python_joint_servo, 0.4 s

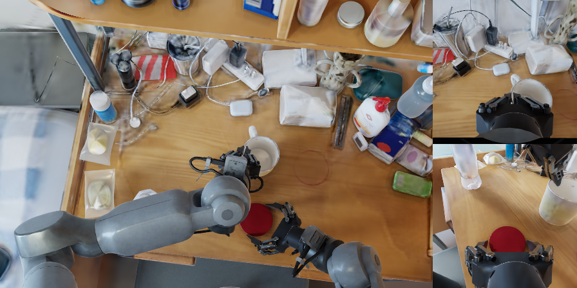R joints 90 -65 -157 113 -16 -22 -52, 287 -67 8, 30 63 -72, 91 -42 0, 89. L joints 33 -66 37 -107 -84 25 -76, 444 -13 85, 62 -9 -78, -10 -99 4, 8. Camera 116 14 1330, 26 3 -97, 13 -99 0
right.servo_j([1.574, -1.134, -2.734, 1.977, -0.286, -0.387, -0.907])
right.gripper.move(0.089)
left.servo_j([0.583, -1.147, 0.653, -1.862, -1.461, 0.444, -1.324])
left.gripper.move(0.008)

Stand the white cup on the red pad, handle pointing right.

right.servo_j([1.571, -1.164, -2.714, 1.977, -0.316, -0.378, -0.936])
left.servo_j([0.571, -1.148, 0.640, -1.888, -1.468, 0.451, -1.335])
left.gripper.move(0.000)
